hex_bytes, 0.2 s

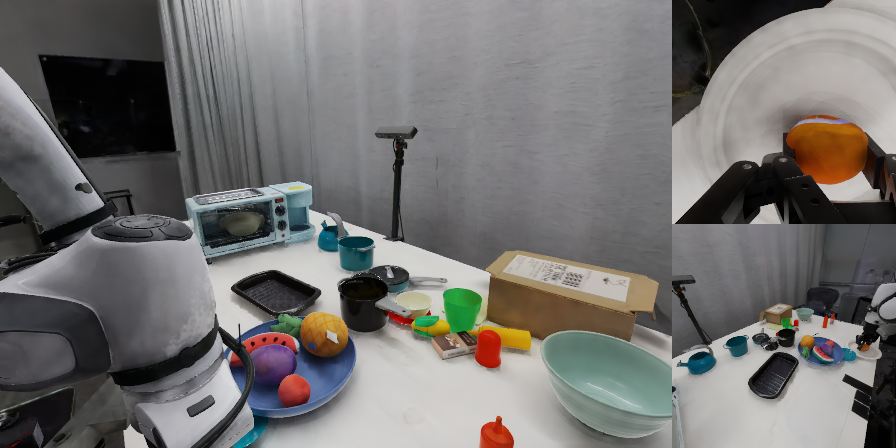R -162 415 253, -1 100 -1, 2 1 100, 47. Camera 440, -2 29 96, 100 5 0

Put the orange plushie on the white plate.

7FE7FC7F98008008002F5
